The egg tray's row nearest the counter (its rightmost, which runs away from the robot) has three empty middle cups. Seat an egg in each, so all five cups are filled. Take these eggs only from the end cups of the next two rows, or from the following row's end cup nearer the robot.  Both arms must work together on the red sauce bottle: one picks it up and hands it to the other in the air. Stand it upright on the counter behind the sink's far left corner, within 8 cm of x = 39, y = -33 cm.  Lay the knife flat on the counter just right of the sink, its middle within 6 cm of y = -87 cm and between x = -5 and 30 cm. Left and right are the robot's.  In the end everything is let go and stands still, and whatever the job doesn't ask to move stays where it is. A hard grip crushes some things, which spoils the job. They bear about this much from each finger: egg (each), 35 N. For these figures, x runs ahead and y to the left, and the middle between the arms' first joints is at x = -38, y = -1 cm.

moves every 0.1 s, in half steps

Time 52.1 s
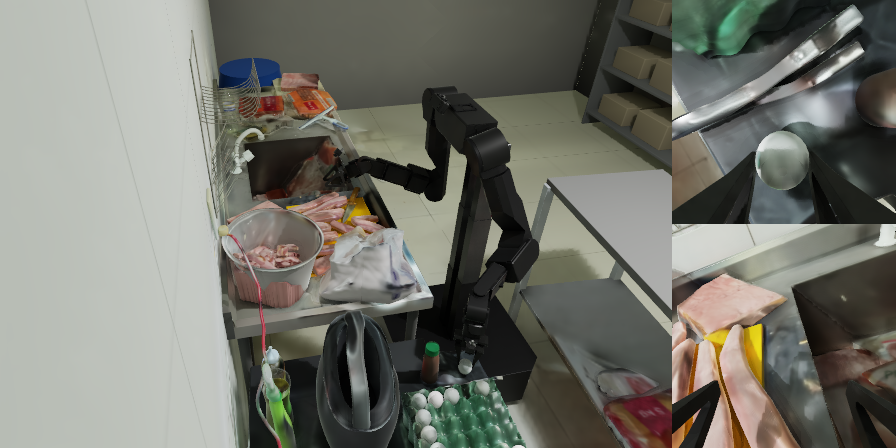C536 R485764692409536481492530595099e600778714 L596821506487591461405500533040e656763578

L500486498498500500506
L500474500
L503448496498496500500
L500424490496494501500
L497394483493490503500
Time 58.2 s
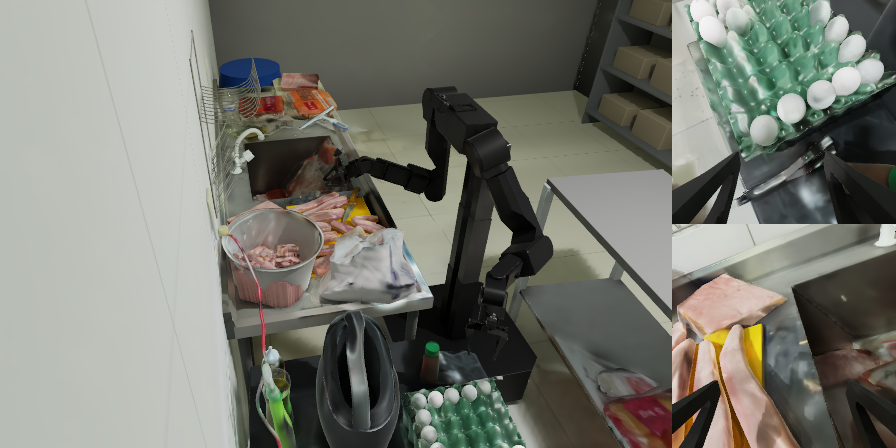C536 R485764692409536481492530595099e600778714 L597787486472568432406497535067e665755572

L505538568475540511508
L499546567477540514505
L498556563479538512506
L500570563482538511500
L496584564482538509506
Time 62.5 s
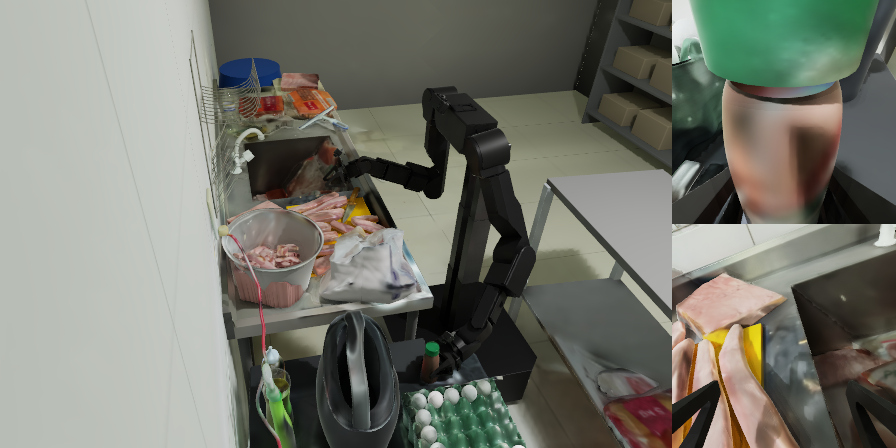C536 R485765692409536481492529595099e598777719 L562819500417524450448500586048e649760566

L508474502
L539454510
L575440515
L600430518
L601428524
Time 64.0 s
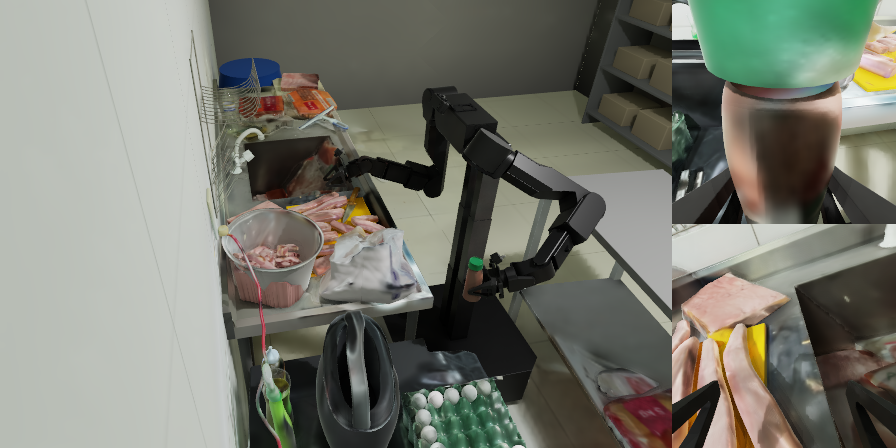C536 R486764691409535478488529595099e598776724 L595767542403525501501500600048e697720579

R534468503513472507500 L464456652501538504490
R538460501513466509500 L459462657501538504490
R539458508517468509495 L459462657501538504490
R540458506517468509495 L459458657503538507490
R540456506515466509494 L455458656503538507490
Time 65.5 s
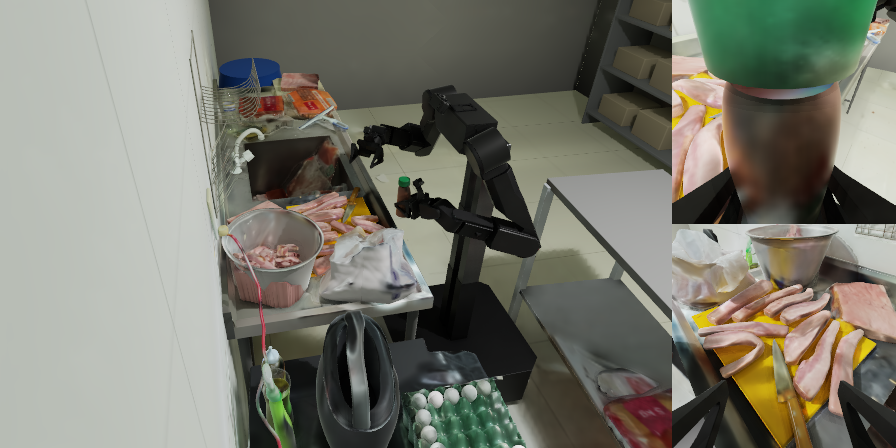C536 R522739683457535416411501546086e595750772 L552754642431526568570500571048e655767588

R554476476502462502500 L393488607506512503490
R552480472500462502495 L406490594506510503490
R546476472501464504495 L418488584508510502490
R534482480500474502500 L442492558504506503490
R523486486502482502500 L457492543
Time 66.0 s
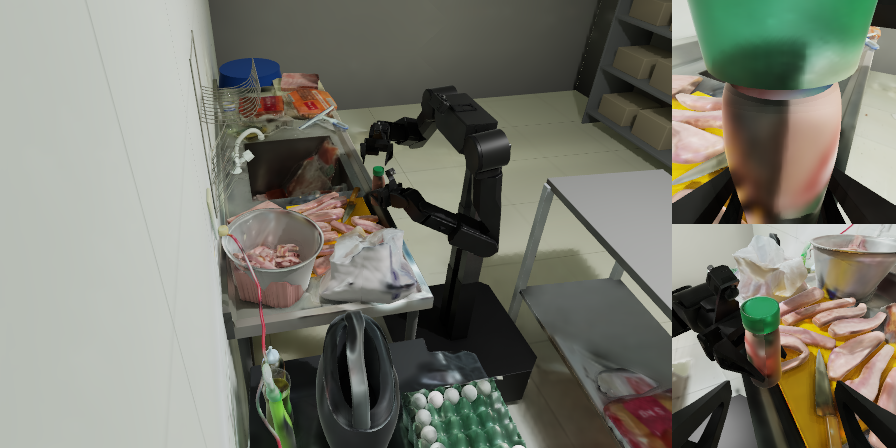C536 R534735677482534408402501519081e588744777 L533755661436525573575500566048e628777601

R512494492500490500500 L481490523e469504500
R503494496 L491486513e479502492
R498496502 L499486506
R498496502 L498488500
R496498501 L498486502
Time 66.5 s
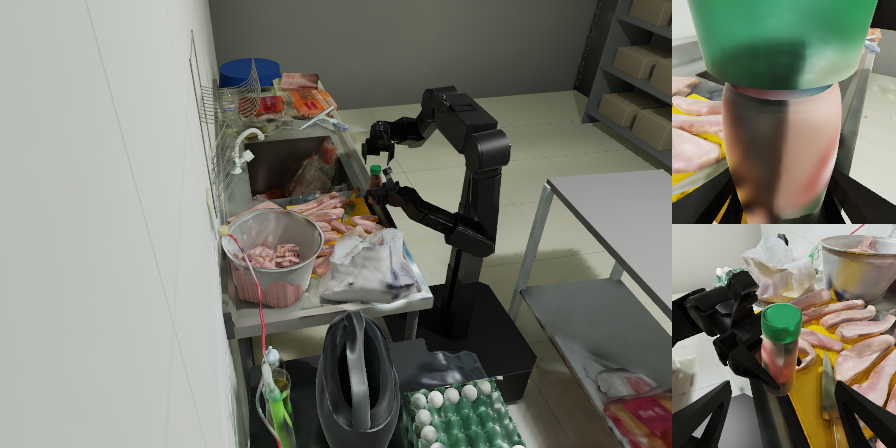C536 R536735676485534407401501516081e587743777 L531755663436525573575499566048e626777601

R496496501 L496490499
R496498501 L498490500
L498492500
L500494500
L500494500
L502496500
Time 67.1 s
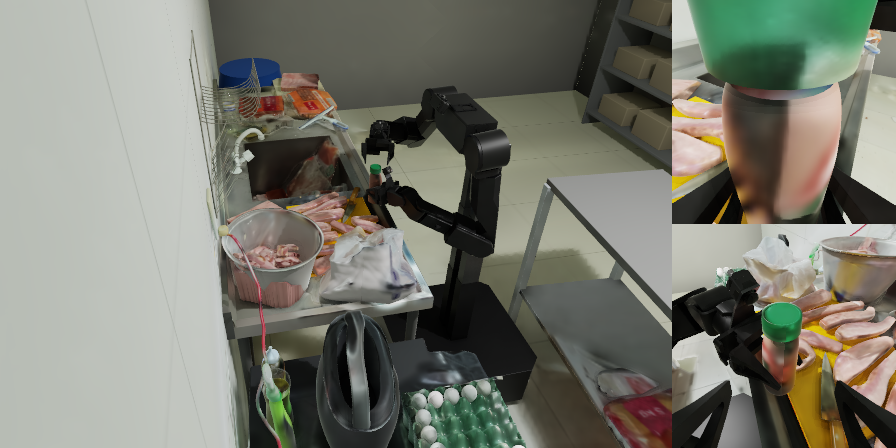C536 R535734676486534407401500515081e587743777 L531754663436524573575500566048e625777601

hold
hold
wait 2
R498512479
R496522456
R492526435
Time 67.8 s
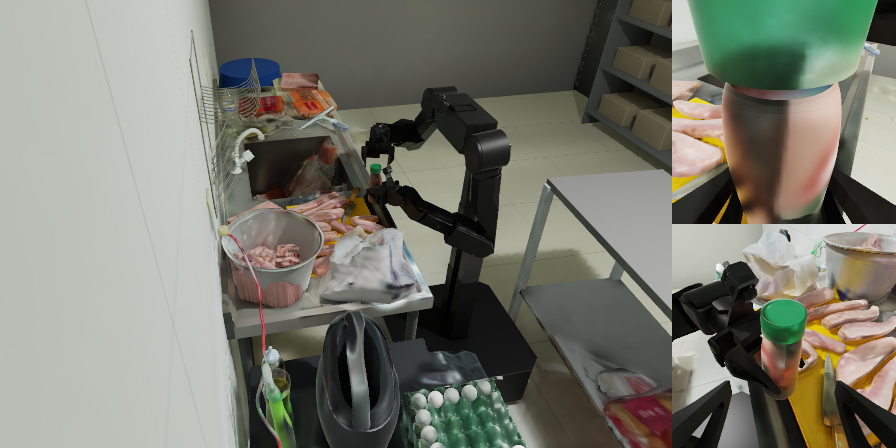C536 R535737671486535407401499515081e584746774 L531754663436524573575500566048e625777601

R492526425 Le493498482
R491524433 Le492498480
R493520444
R494516460 L496498499
R494510466 L496498497
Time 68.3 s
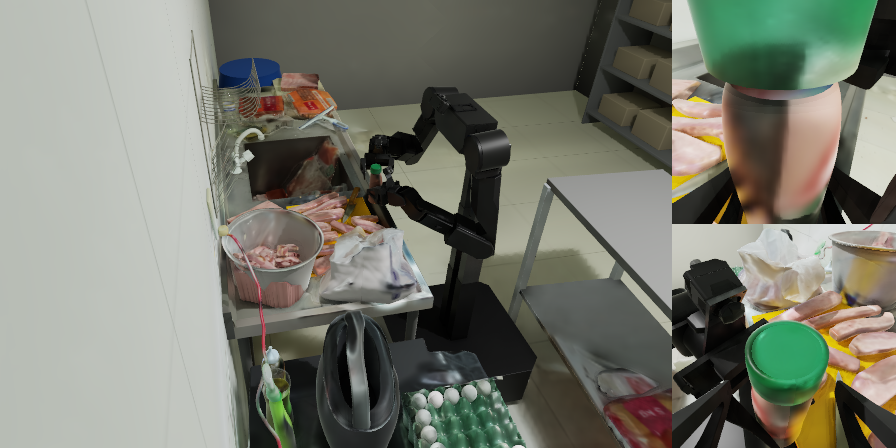C536 R534742659486534407401499514081e579757762 L531754663436524573575500566048e625777599

R496506481500502500491
R498506487500500498491 L500496502
R501506494500500498482 L500498502
R499504496498500498482
R498502498498502500482
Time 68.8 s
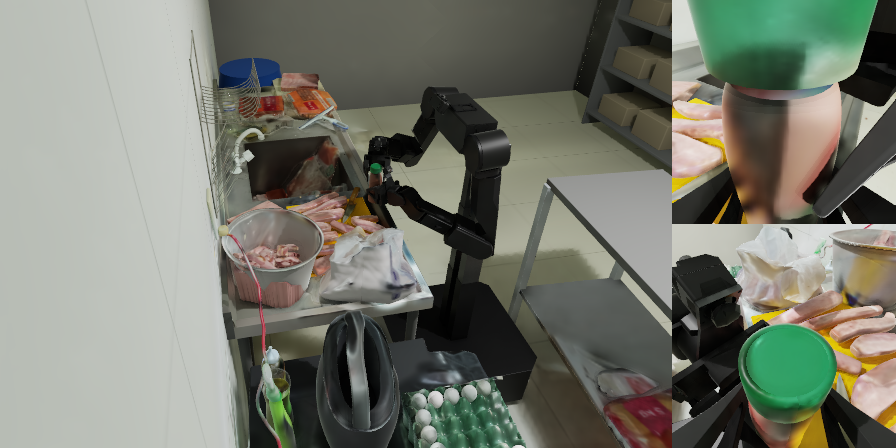C536 R533742657486534407401500514052e578758760 L531754663436523573575500566048e624777598

R498502498500502500482
R500500498500502500482
R498498500498502500482
R498498498498502500482
R500500498500500500491
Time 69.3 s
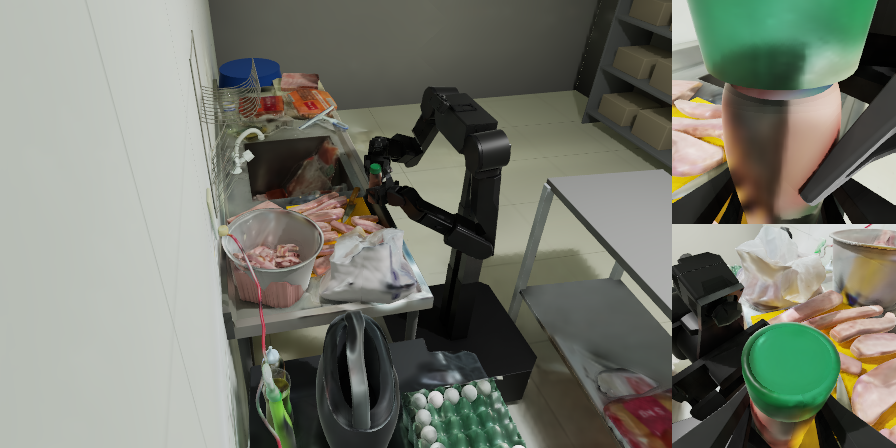C536 R533742657486535407401499514044e578758760 L531754663435524573575500566048e624777598

R500500498500500500491
R500500500500500500491 L502500502500502498533
L502502502500502498533
R502498500 L498502500500500500524
L496506497498500498505
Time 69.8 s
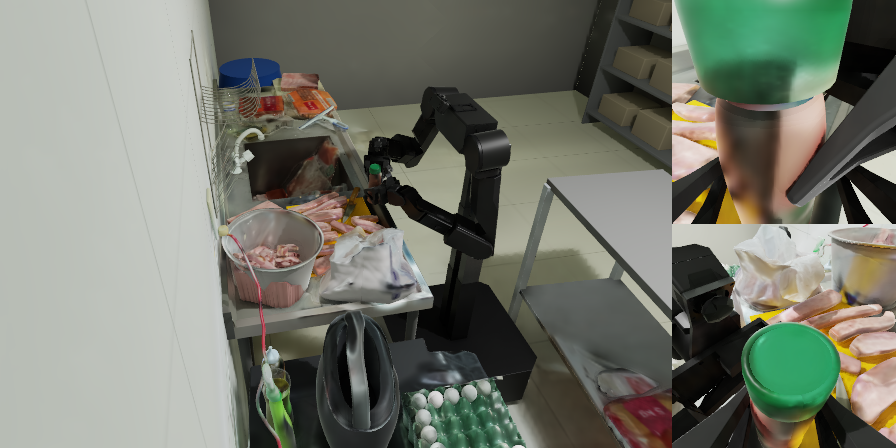C536 R533743657486535407401500515044e578758760 L531753663436522574576499565079e624777598

L496508497
L496504497
L498504500
L513498484
L527492469
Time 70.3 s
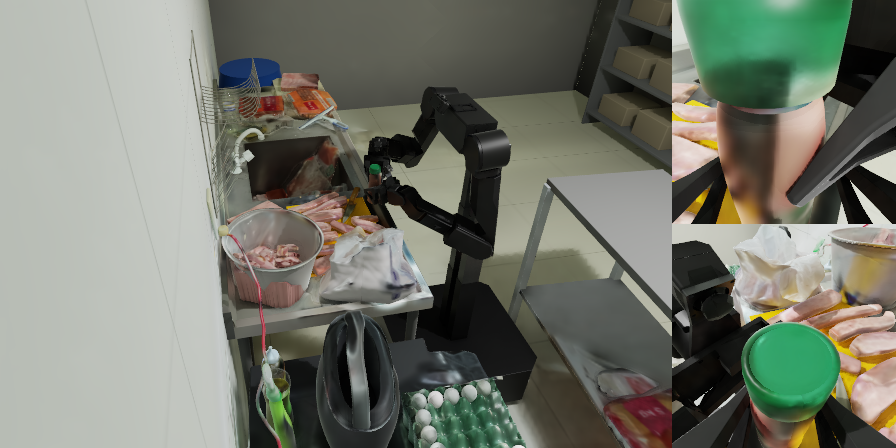C536 R533743657486535407401500515044e578758760 L532752662437522574576499565079e625776596

R475502511500508500490 L550486441
R453502521500516500490 L569482420
R411500540500532500490 L572484422
R380498552500542500490 L564482433
R365496555500544502490 L548484454
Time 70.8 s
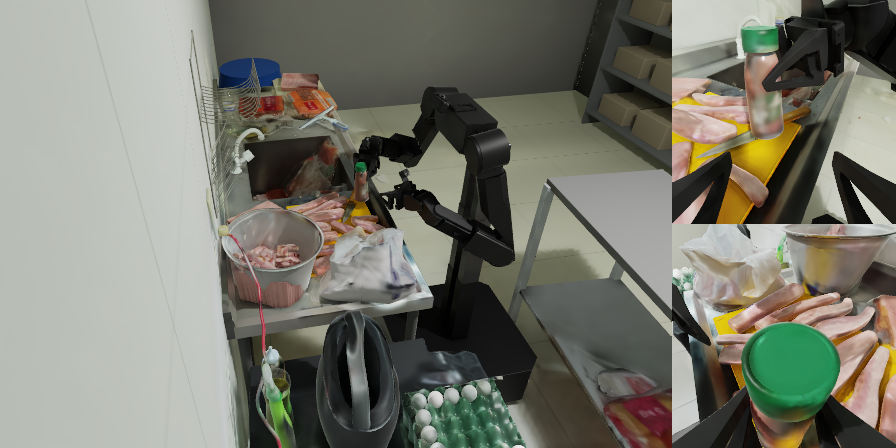C536 R517744664467536413406501535044e578759759 L545748646437523574576499565079e637772583

R362494550499544504490 L536492464
R361492544498542502490 L520496483
R362494540496540501490 L512502492
R358492539498540502490 L508502500
R358494537498540502490 L508502500
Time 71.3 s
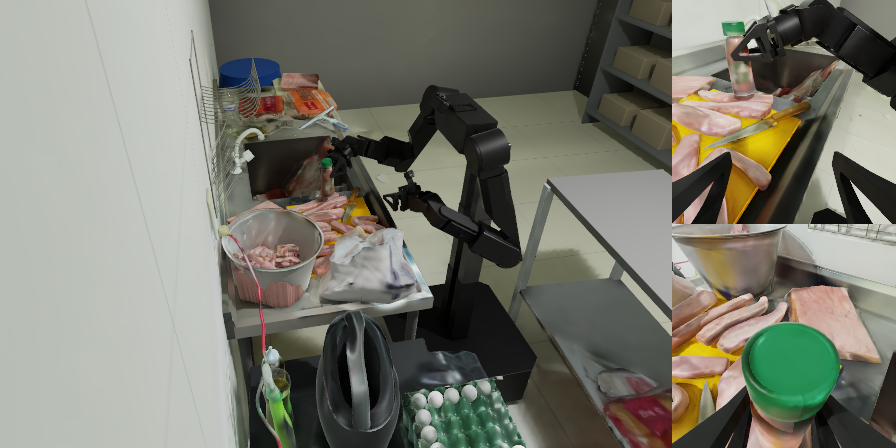C536 R483745674438536430425499566044e568760752 L547747643437523574576500565079e641770579

R359494535498538502490 L508502500
R361496534496538501490 L506502499
R359496535498538502490
R361498532496536499490
R362498530496536499490
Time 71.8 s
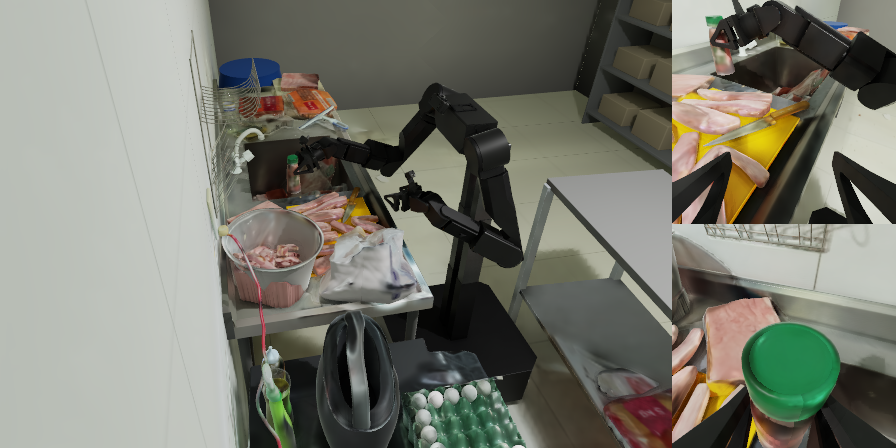C536 R449746683418535454451499587044e552758740 L548747643437523574576499565079e642769579

R362502528498536500490
R362502526498536498490
R365504522498534498490 Le504504513
R367506521500532498490 Le504504513
R369510521501532496490
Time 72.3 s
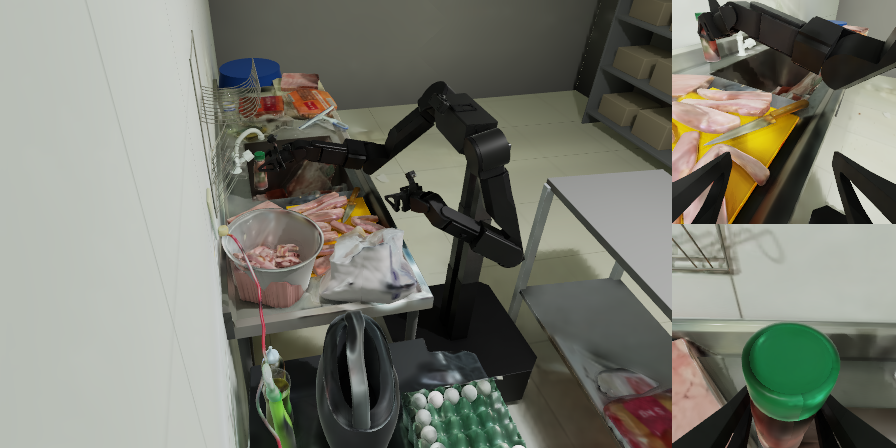C536 R416746692407532483482500598044e533747726 L549747643437523574576500565079e642769579

R389520513499524496490 L497498504
R410532503499514494490 L497500504
R441542499501506494490
R460540498504502493490
R482520498
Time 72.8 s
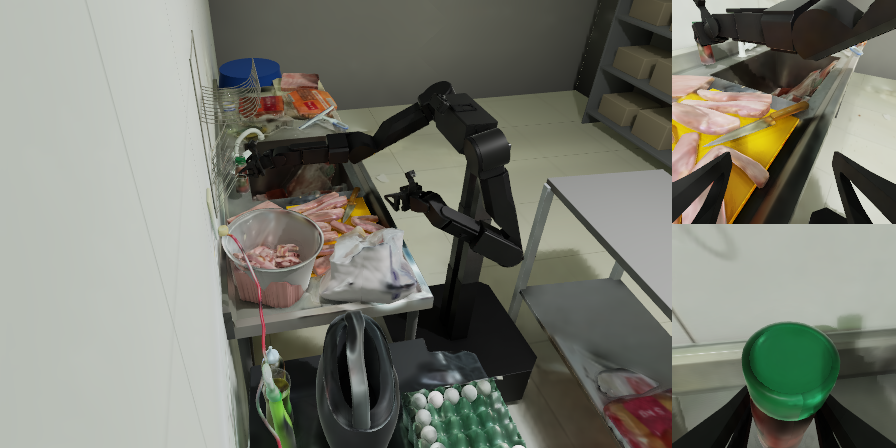C536 R399753694407535492492501600044e519732718 L548747643437523574576499565079e642770580

R491498494
R494482491
R494480489
R494478489
R494476489
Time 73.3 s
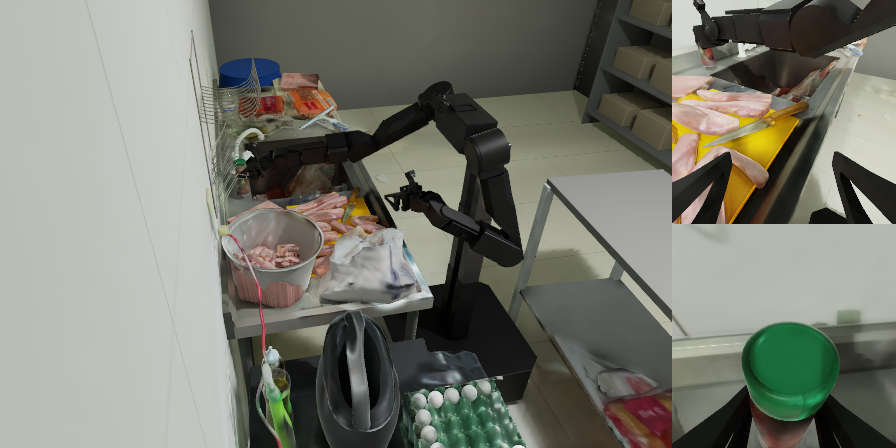C536 R399755694407536492492500600044e519730717 L548747643437523574576500565079e642770580

R494478491
R495484495
R498492498
hold
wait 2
R500512498
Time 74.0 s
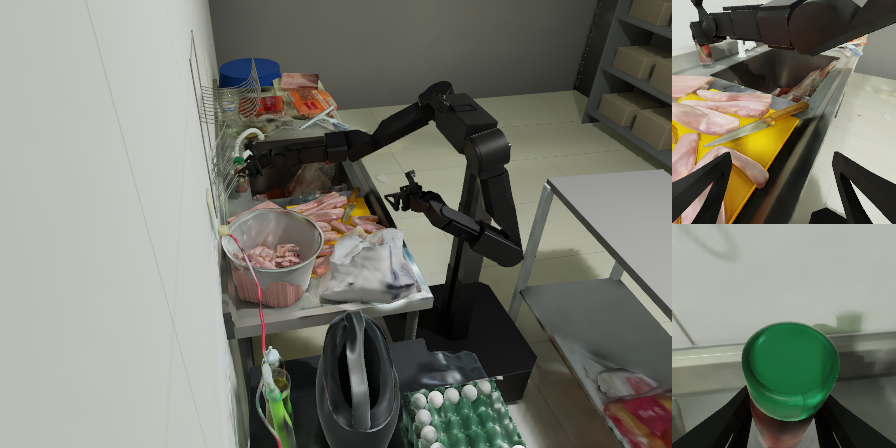C536 R398752693406534492491500600044e518729717 L548747643437523574576500565079e642770580

R500522498
R502538498
R504546501
R502540502
R500532502
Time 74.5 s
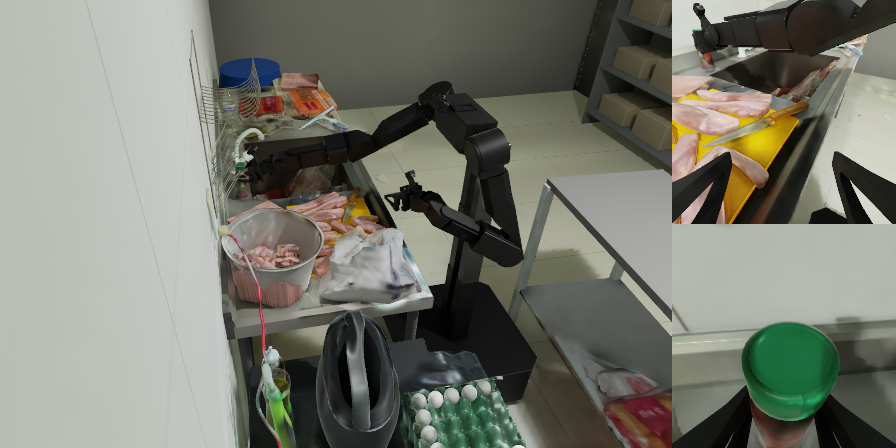C536 R399759693406534492491500600044e518729716 L548747643437523574576500565079e642770580

R500520502
R500514502
R500510502
R500508502
R500506502
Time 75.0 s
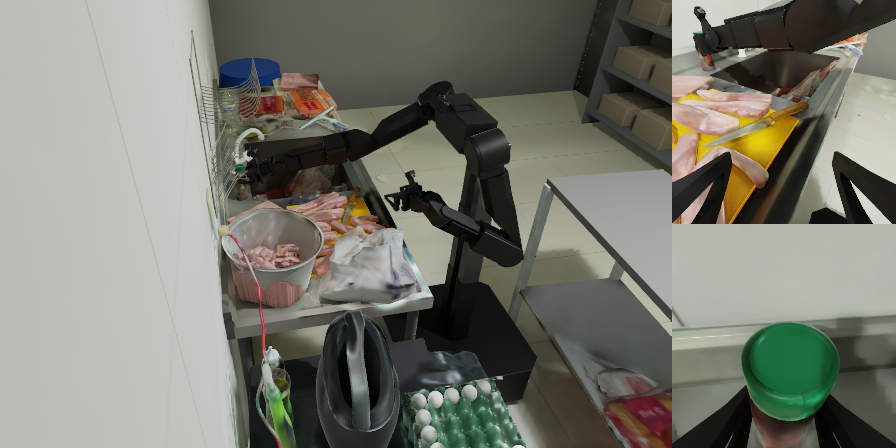C536 R398760693406534492491500600044e517728715 L548747643437523574576500565079e642770580

R502506500
R502506502500500498530
R502506500500500500530
R502506500500500500522
R504512503
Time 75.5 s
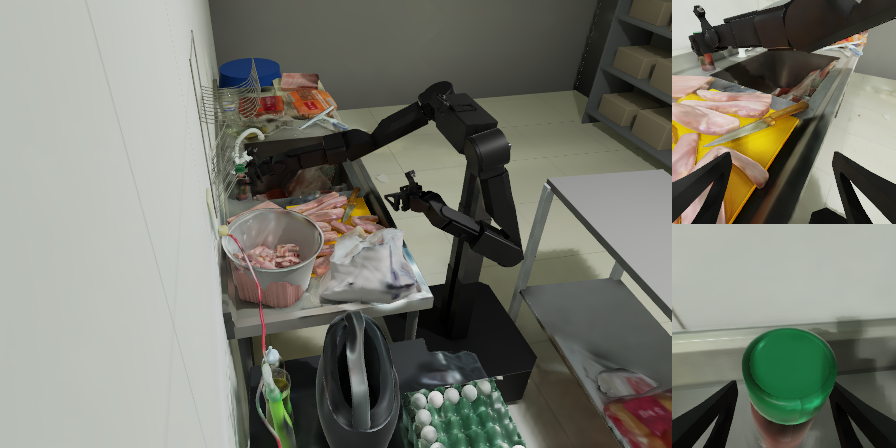C536 R398760693406533492491500600071e517728715 L548747643437523574576500565079e642770580

R504512503
R502510500
R502510502
R516504503
R528492501
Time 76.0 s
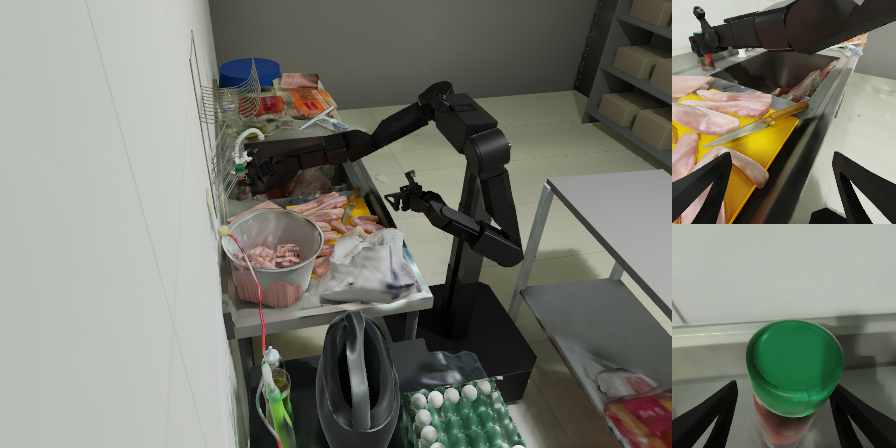C536 R400760692407536491490500600071e519731716 L548747643437523574576500565079e642770580

R554474506
R570466516
R591442524498498508500
R603428526498496508500
R619426525499484506500
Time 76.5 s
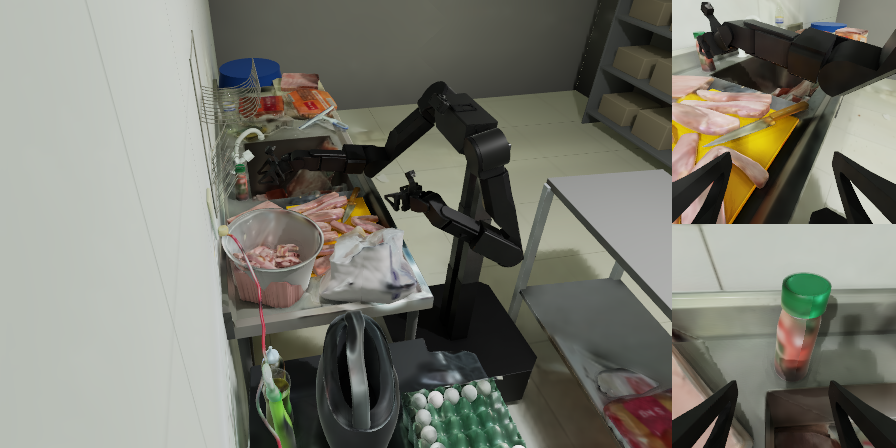C536 R422757691410541487485499599071e536751725 L548747643437523574576500565079e642770580

R631438526502474498500
R638446535505468495493
R639448531505464493493
R639456527508460491491
R640462521510458490500
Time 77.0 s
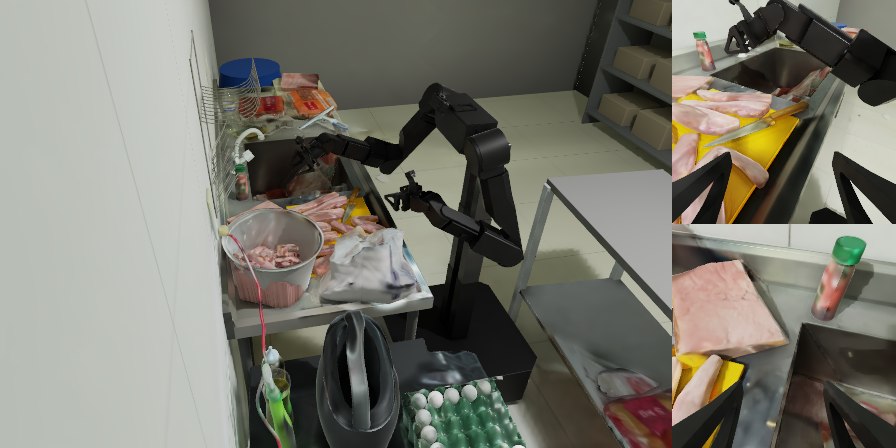C536 R457752694426554460453500588061e556757746 L548747643437523574576500565079e642770580

R635476520514460489495
R630484511514458489500
R624498502516458489500
R616508500518458489500
R612518491521456488500
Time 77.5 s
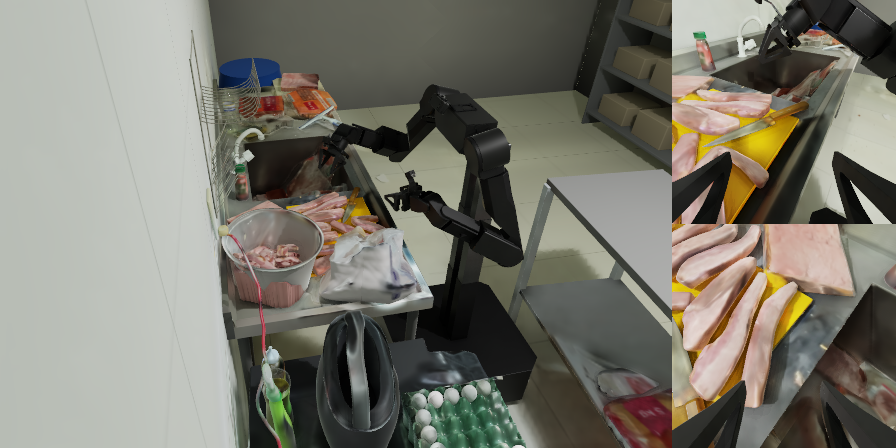C536 R488753693453569445423498563058e567751763 L548747643437523574576500565079e642770580

R607526486523456488500
R611532477521454486500e502438562
R609536476523454486500e492432560
R589546491522462490500
R566550484514472492500
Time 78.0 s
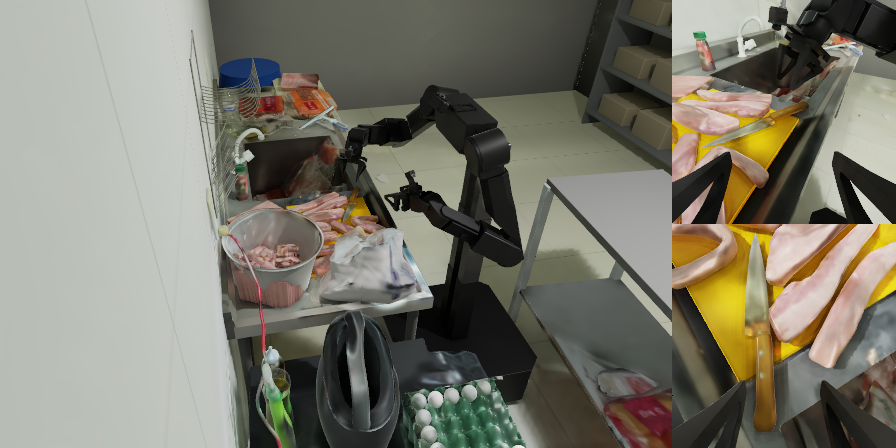C536 R511762689481583447405498532058e568741774 L548747643437523574576500565079e642770580

R536548491507486495500e500484512
R519546496501494496500e502484513
R508528510
R499514516
R500508510
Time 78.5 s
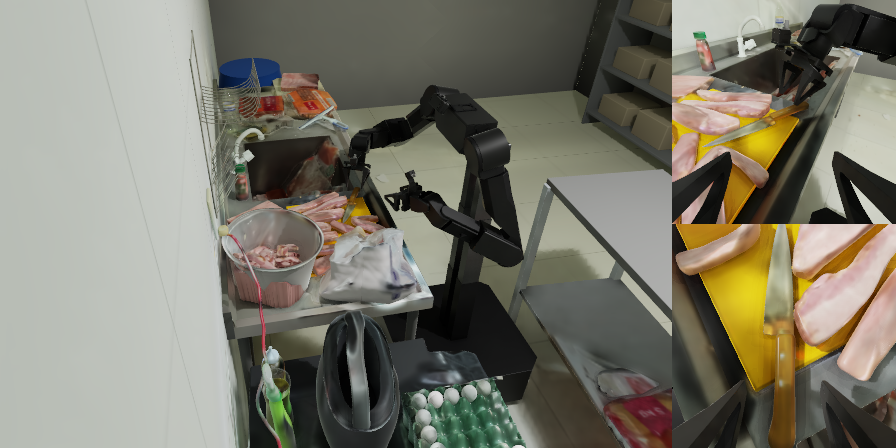C536 R515768687485583446404500526058e568740775 L548747643437523574576500565079e642770580

R500506510
R500506510
R500506508
R501506506
R501504504
R501502504
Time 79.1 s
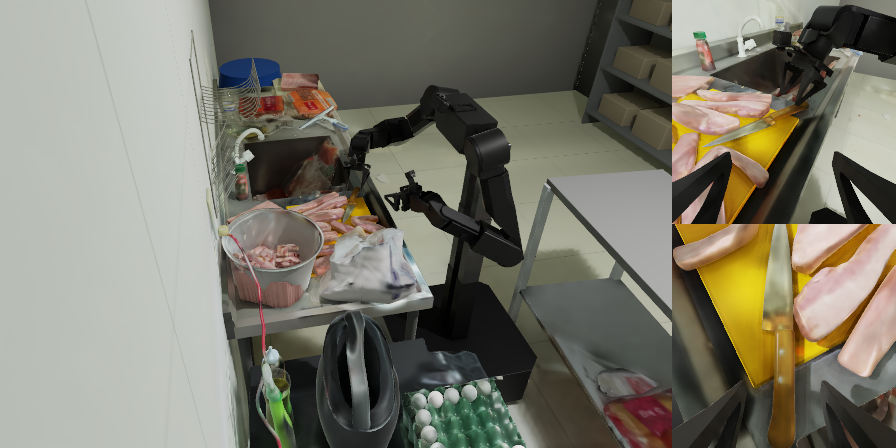C536 R515769688486583447404500527058e568740775 L548747643437523574576500565079e642770580

hold
hold
hold
R500510502500502500500
R499522504500504500500
R501534506
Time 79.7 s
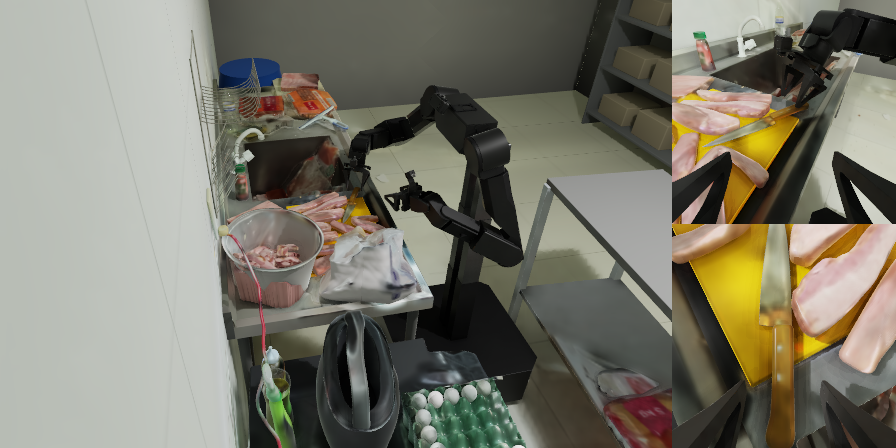C536 R515772689485584448404500528058e570740775 L548747643437523574576500565079e642770580

R501538504
R500534502
R498528498
R500518492
R502514492
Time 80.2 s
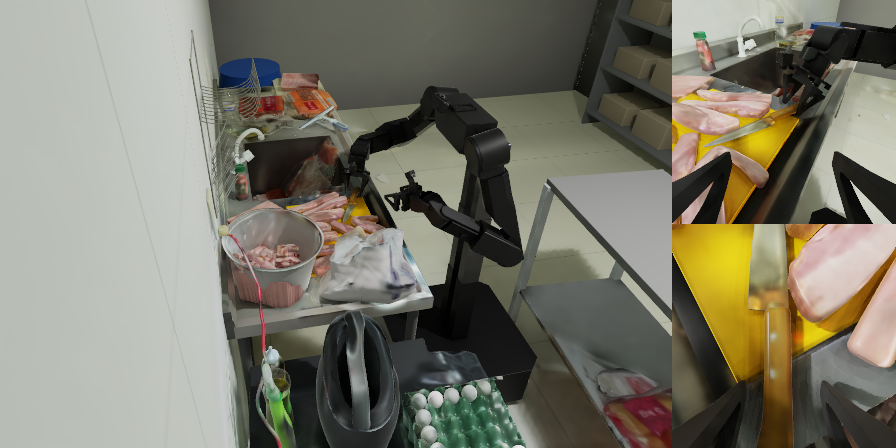C536 R515778690484584448404500529058e571741775 L548747643437523574576500565079e642770580

R504508493
R504504493
R502500490
R502502490
R502500490
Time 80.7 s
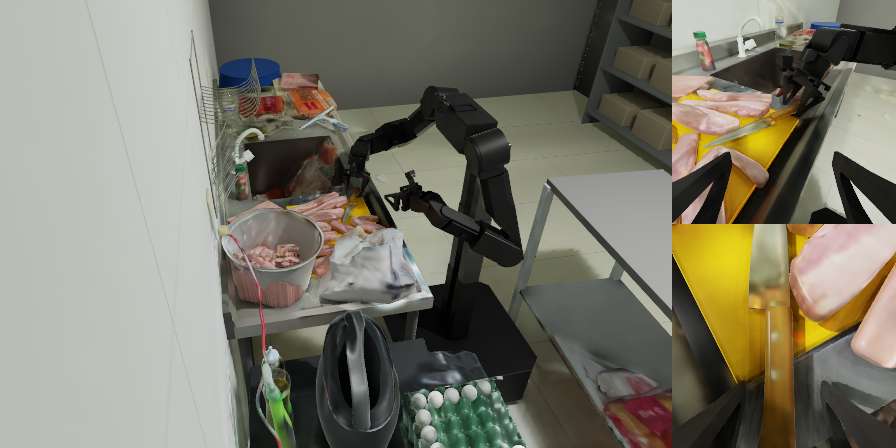C536 R515779690484584448404500529058e572741775 L548747643437523574576500565079e642770580

R501500494
R500500498500500500460
R500500498500500500460
R500500498500500500460
R500500498500500500476
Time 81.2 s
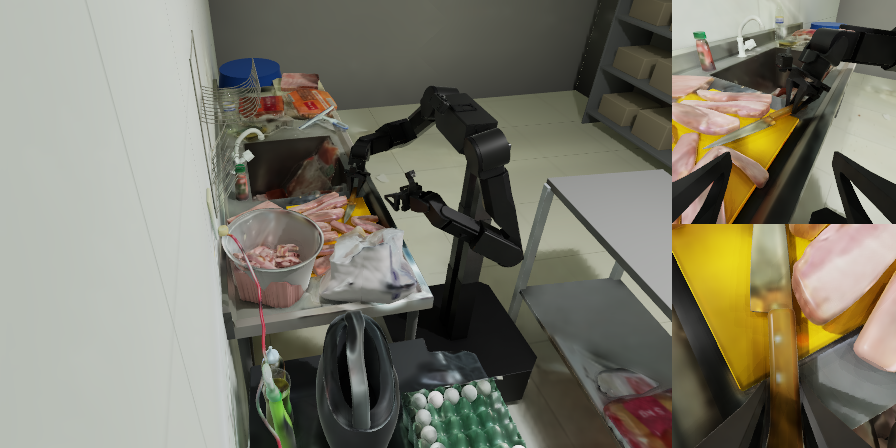C536 R515779690485584448404500529025e572742775 L548747643437523574576500565079e642770580

R500500498500500500476
R500500498500500500476
R500484498
R500470500
R498436502
R494404499
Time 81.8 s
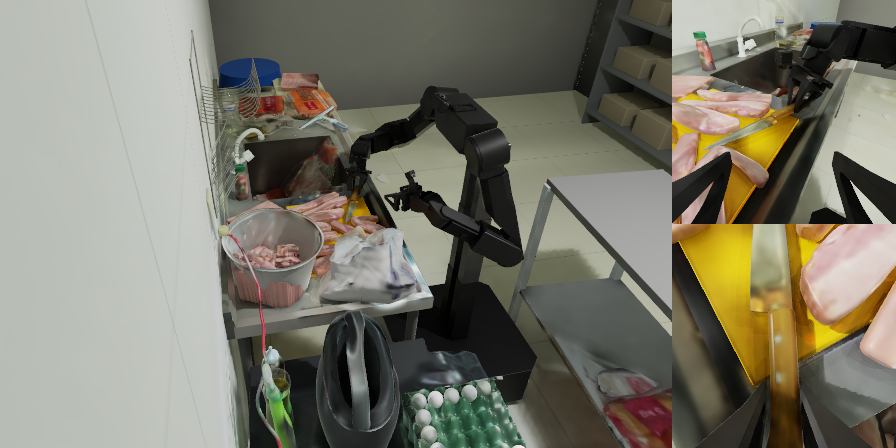C536 R517775689488585448404504529025e572740776 L548747643437523574576500565079e642770580

R479388533498508510490
R470394570500518510490e506410562
R459428616504532509490e536394576
R459458635505536507490
R466482642502540500490
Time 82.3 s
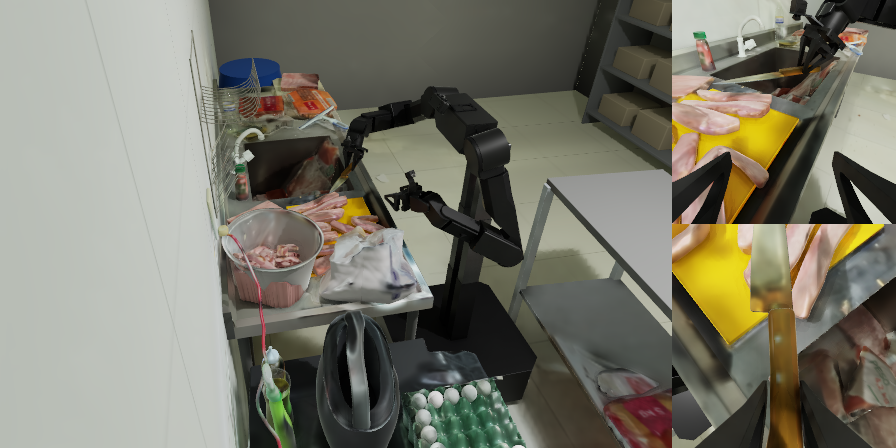C536 R510758709474583451413501548025e577722788 L548747643437523574576500565079e642770580

R459486647504542501490
R452480652506544501490
R454478650506542503490
R456482650507540504490
R458484651507540504490
